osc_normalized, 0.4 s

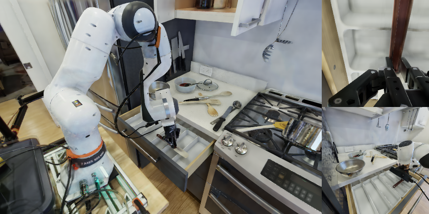R 409 -61 -85, -4 -32 -95, 100 7 -7, 17. Camera -41 -505 637, 52 63 -58, 76 -64 -2

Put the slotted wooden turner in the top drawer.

[0.019, 0.009, 0.115, -0.012, 0.007, 0.000, 0.28]
